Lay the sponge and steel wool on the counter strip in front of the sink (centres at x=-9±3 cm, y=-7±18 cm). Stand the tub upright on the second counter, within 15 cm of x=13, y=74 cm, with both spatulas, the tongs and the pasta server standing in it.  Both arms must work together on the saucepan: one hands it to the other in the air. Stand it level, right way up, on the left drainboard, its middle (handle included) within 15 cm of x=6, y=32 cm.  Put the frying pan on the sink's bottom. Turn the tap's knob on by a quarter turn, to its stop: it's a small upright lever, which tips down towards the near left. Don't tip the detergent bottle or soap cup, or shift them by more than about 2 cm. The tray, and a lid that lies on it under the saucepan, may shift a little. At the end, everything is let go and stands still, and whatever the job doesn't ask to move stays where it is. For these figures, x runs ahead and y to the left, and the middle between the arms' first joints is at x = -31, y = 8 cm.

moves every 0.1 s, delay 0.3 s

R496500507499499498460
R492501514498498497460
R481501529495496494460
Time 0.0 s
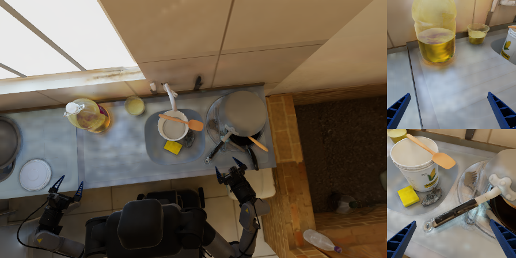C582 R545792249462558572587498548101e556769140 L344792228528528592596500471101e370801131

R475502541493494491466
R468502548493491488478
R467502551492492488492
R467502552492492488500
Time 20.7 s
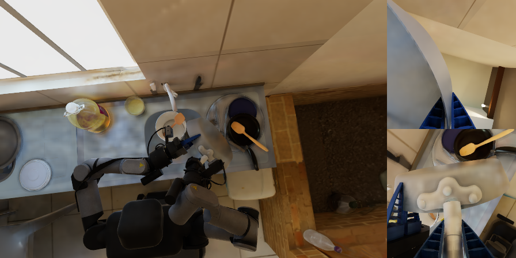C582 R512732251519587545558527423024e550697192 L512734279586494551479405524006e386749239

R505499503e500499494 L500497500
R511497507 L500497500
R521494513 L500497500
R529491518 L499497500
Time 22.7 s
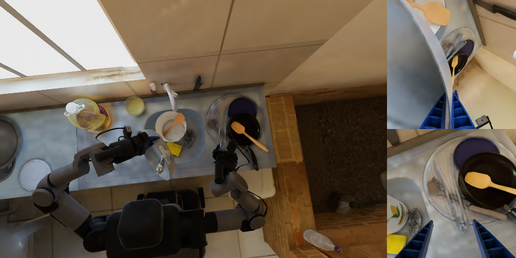C582 R545785270509578561597507478054e572765188 L461756278562571533538436567006e362723223

R502546497503491498500e482517462 L463542489492509519495
R503534495500495499500 L463543488492510520495e508512509
R499516498500497500500 L462544488492510520495e509513510
R499508498 L463542487492510519495
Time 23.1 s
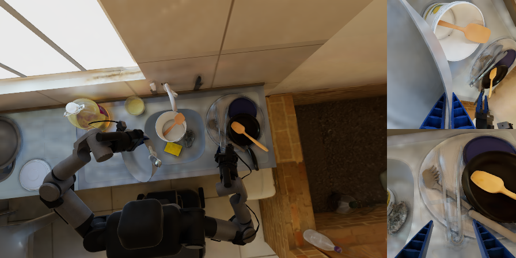C582 R549807271502572570600500498054e564782167 L446770277543589515563459566006e366726228

R498503500 L462543487492510520495
R498503500 L461544486492510521495
R498503500 L461544486492510521495
R498502500 L460544485492510521495
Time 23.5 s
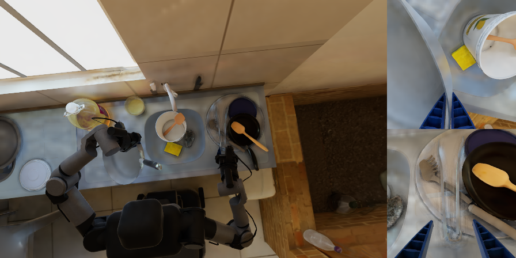C582 R549813270500571570600499501054e561784162 L430787273517599501581485557006e369730231

L459544485492510521495
L459543484492510521495
L465539486493508518495e510506505
L471535488494507514495e510504504
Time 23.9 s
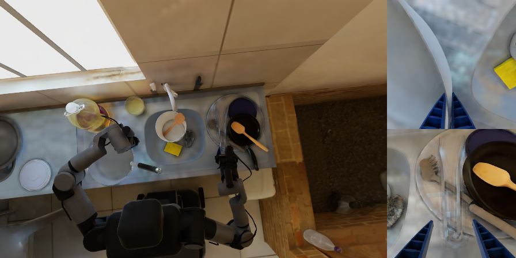C582 R549813270500571570600499501054e561785162 L415805268488599492588515545006e373734234

L479527493497504509495
L486523495498502504495
L490521495
L490521495
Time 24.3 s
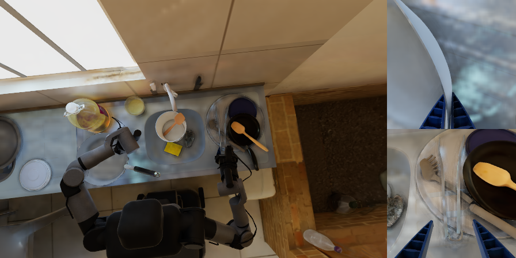C582 R549813270500571570600499501054e561785162 L403820265466593488587536533006e377738236

L491515495e502501501
L493510495e503497500
L495504496
L497502497
